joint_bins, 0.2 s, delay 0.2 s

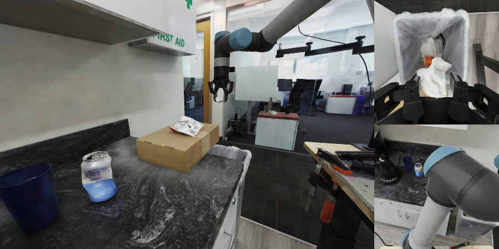R joints -232 -65 87 -111 -90 54, 505 -419 192, 0 0 -100, -96 26 0, 42. Camera 419 393 287, 31 -91 -28, -95 -31 -3

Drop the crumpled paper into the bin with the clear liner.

128 128 128 128 128 128 247
